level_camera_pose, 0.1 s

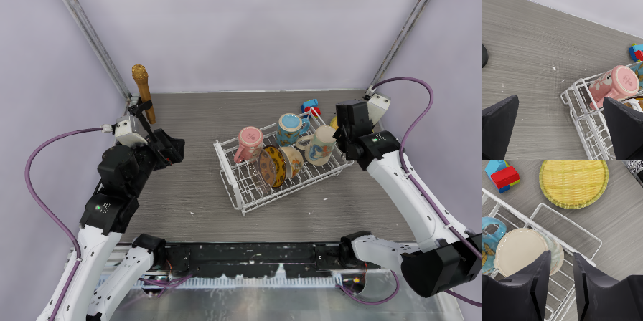R 316 614 442, 43 53 73, 83 8 -55, 24. L -223 568 377, 14 25 96, 92 -39 -3, 89. Camera 856, -2 87 49, 100 2 0
R579654360543553573583508445024 L444642344514525596592461497089

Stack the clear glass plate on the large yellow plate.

R571647352543559568585500447026
